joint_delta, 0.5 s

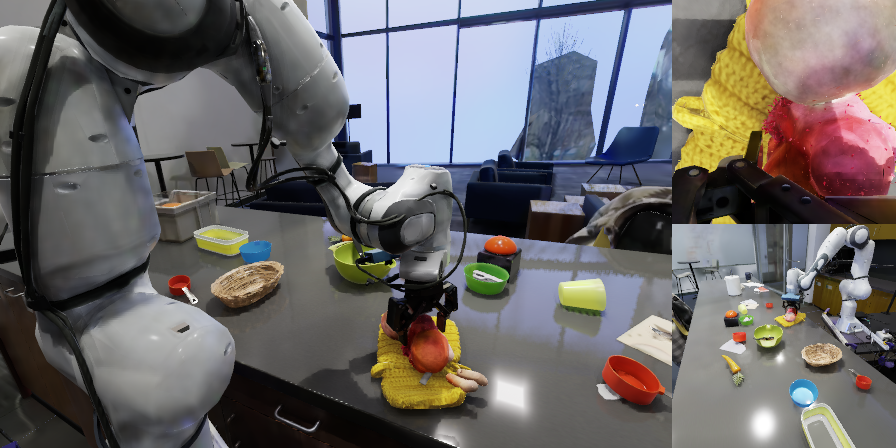R joints 17 -1 -29 -144 0 144 101, 454 -91 64, 0 0 -100, 93 -38 0, 88. Camera -37 -377 504, 65 69 -33, 71 -70 -6

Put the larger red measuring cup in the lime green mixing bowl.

R485414507555447366523501
